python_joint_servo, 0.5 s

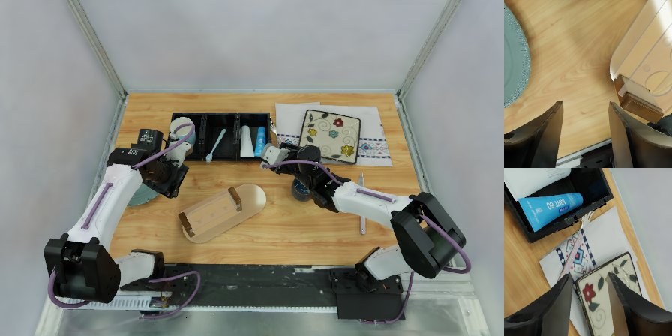R joints 38 83 39 23 6 -48, 359 -79 157, 79 49 -36, 57 -40 72, 31. L joints -6 69 57 -58 8 22, 229 268 142, 32 -18 -93, -50 -86 0, 43. Camera -167 10 952, 50 2 -86, 1 -100 -1
right.servo_j([0.668, 1.443, 0.688, 0.400, 0.112, -0.839])
right.gripper.move(0.031)
left.servo_j([-0.111, 1.202, 1.002, -1.006, 0.144, 0.388])
left.gripper.move(0.043)

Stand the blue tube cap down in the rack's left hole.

right.servo_j([0.677, 1.712, 0.653, 0.774, -0.079, -1.161])
left.servo_j([0.087, 1.240, 1.019, -0.987, 0.130, 0.393])
left.gripper.move(0.042)
